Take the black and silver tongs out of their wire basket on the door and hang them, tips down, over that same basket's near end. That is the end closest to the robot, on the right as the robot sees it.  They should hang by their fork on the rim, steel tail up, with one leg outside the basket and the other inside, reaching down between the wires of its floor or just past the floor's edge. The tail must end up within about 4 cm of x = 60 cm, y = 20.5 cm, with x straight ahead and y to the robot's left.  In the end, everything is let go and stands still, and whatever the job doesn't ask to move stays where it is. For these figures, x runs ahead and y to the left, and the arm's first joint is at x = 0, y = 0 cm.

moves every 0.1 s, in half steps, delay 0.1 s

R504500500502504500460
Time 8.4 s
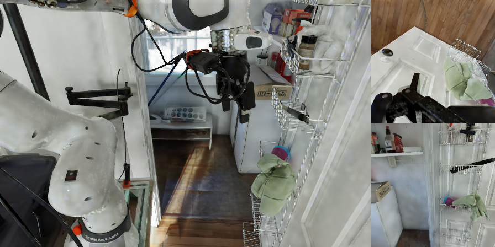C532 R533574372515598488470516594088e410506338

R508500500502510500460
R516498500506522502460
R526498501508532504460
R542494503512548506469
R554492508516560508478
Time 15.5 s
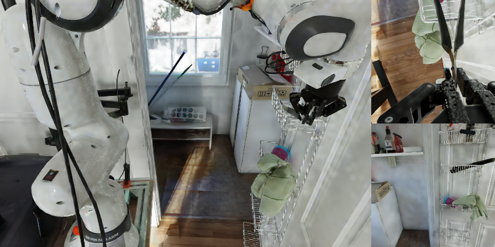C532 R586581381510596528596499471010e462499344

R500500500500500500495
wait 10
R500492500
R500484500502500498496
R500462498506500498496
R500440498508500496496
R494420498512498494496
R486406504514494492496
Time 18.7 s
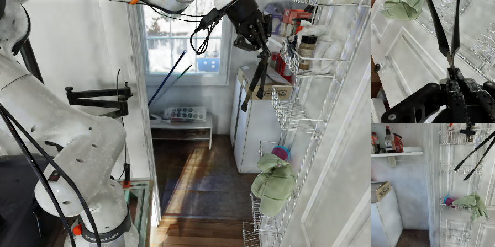C532 R556538404560580491572451550005e411507356

R484402556429472480496
R490406556429472480496
R494410556426472482496
R496418556426472482496
R498426556426474482496
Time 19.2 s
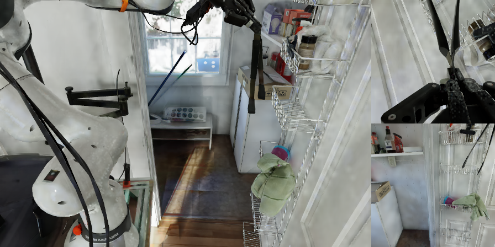C532 R551523415576560473552469579005e408510362

R500436556426474482496
R504444556426474482496
R508458556427472480496
R514468558427470478496
R518492555427470476496
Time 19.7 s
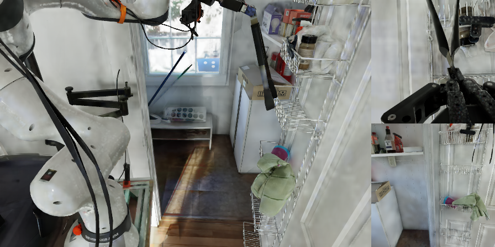C532 R550514427588535467535501594005e406514367

R521512551427470476496
R523530543431474476496
R521538535437476476496
R519532525449484481496
R516524514460488483496
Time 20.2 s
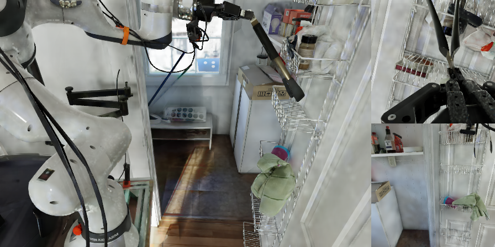C532 R552518437597510476520533592005e402519372

R512508508474494487496
R510496506484498492496
R508490504492500494496
R510490506494500496496
R512492506494498498496
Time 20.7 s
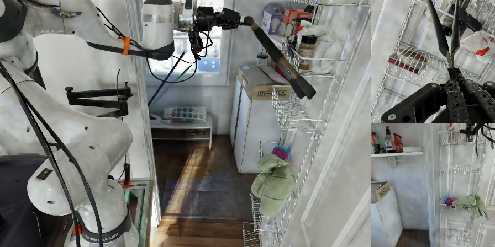C532 R552521437598502478519543588005e399523375

R512492506
R512494504
R508494504
R504494504
R500494506
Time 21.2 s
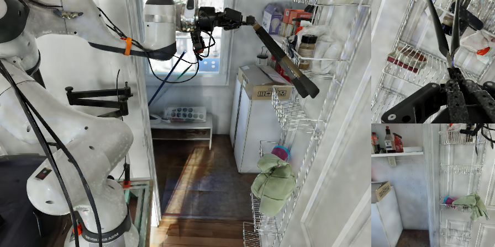C532 R554521437598501479518544588005e399523376

R498494506
R498496504
hold
hold
hold
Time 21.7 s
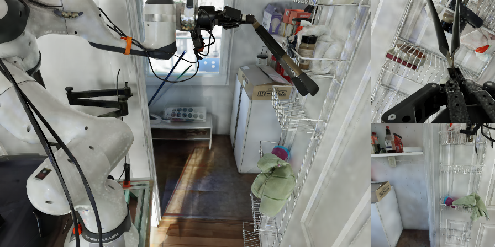C532 R554520438598500479518545587005e400523376

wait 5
R502504498502502504496
R502506498502504506496
R506512496504506512496
R510518498505508518496
R518534499505508524496
R524546501503508526496
R534564499499506524496
R540576497497506520496
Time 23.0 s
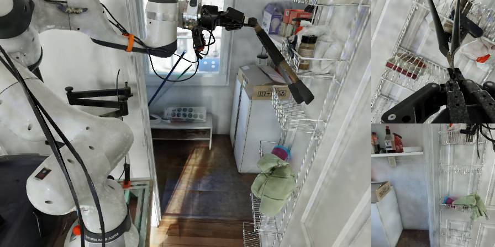C532 R556523437597508475518546587005e403520376

R544586495494504516496
R544588493490504514496
R546586493488504512496
R550584493486502512496
R554582492486502514496
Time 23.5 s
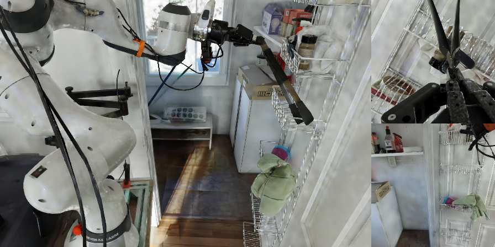C532 R564538435594515470517553583005e410519381

R558578492486502514496
R560574492486504514496
R560570494486504516496
R556566492488504516496
R552564487490504514496
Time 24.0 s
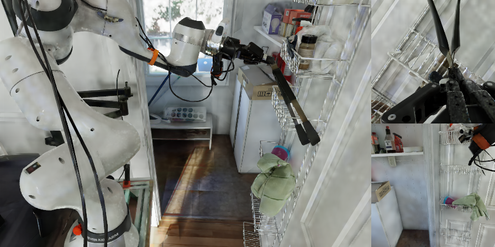C532 R575553431591520464517562577005e419519388

R547562481492504514496
R543560475494506516496
R539556469502508516496
R537552465508510516496
R531548459516510516496
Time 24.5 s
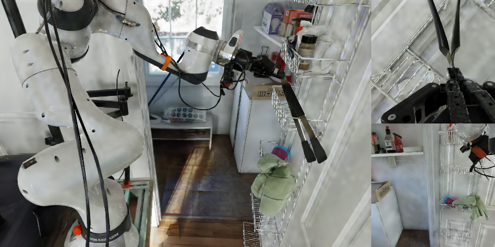C532 R584563424587524458516567573005e428519392

R525546457522510517496
R519544457530508515496
R515544458534508515496
R511544460538508515496
R507542462540510515496
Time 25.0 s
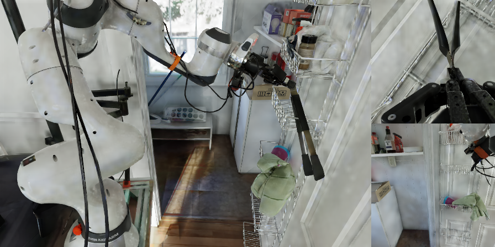C532 R589568415582535455517559579005e435516390

R505540468540510517496
R503540472540510517496
R501540476537510519496
R501540478537510521496
R499540480535508521496
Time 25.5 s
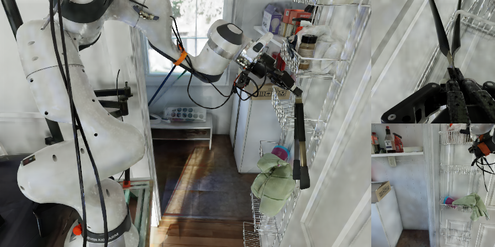C532 R592572408576550458519545588005e440510383

R499540482535508521496
R494538484533506519496
R492540486533504519496
R490542488534502517496
R484546490534502515496
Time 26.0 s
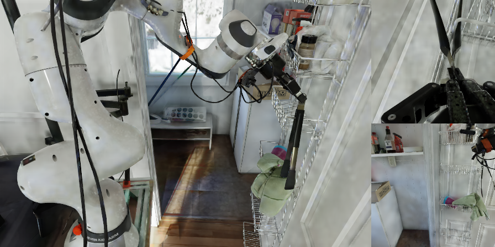C532 R594575404569564465521528594005e447505374

R480548491532500513496
R478548495528500511496
R478544499522498509496
R478538501518498506496
R478532503512498506496
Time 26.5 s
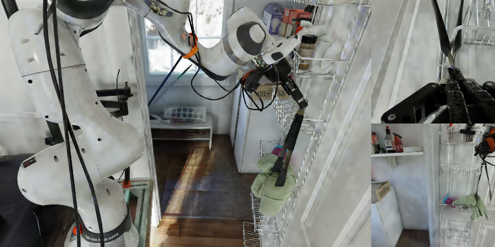C532 R594579402565572476521514597005e449502367

R480526503508500504496
R480522503504500504496
R482520503
R482520503
R484516504
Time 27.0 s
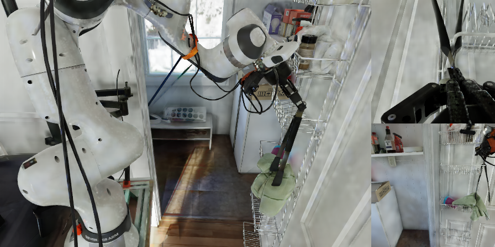C532 R593581401564573478520511597005e449502366

R490508504
R496500504
R500496502
R502494500
R502494500
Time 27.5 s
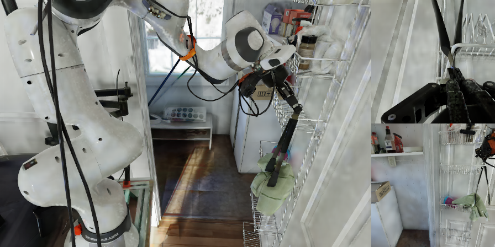C532 R591583402563575479520510597005e449502366

R502496500
hold
hold
hold
hold
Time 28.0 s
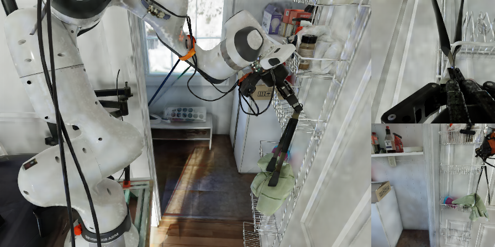C532 R591583402564574479520510597005e448502366

hold
R500500500500500500531
R500500500500500500531
R498498500500500500529
R496496502500500500519
R486484504500500500511
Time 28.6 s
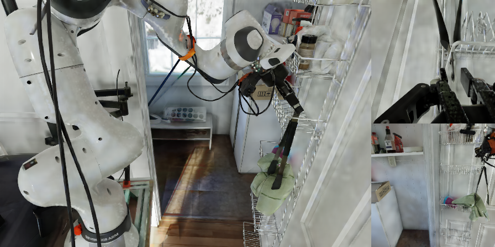C532 R591583402564574479520510597029e448502366

R476472507
R458454513
R442444514
R434444510
R432446508496502504500
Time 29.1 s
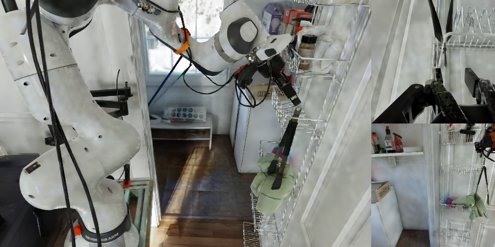C532 R587575405565574481519508598036e442502366

R444460500496504504500
R456474495496504504500
R470494487496504504500
R480506485496504506500
R486514484496502506500
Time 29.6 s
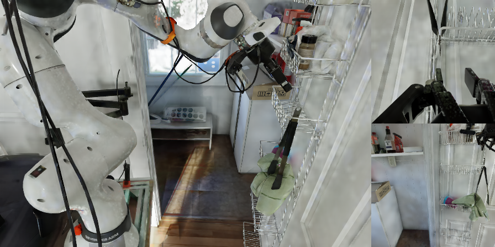C532 R580566408566573481519508598036e433503367

R488516486498502506500
R488514488498502506500
R490514490498502506500
R490512494498502506500
R494508496
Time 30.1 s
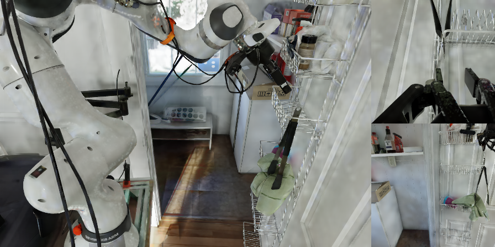C532 R579567406565573480520510598036e432503366

R496504500
hold
hold
hold
hold
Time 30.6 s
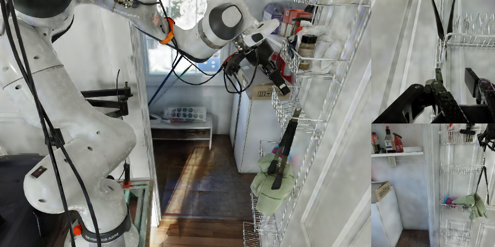C532 R578568406564574479520511597036e432503366

hold
hold
hold
hold
hold
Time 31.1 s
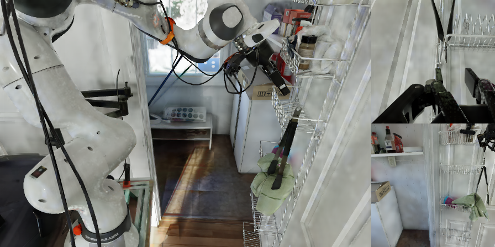C532 R578568406564574479520511597036e432503366

hold
hold
hold
hold
hold
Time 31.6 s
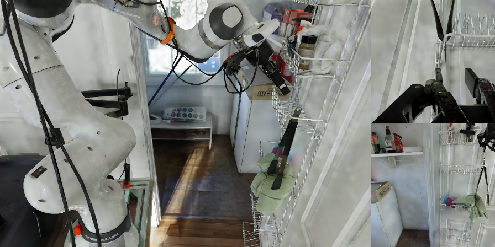C532 R578568406564574479520510597036e432503366

hold
hold
hold
hold
hold
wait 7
done
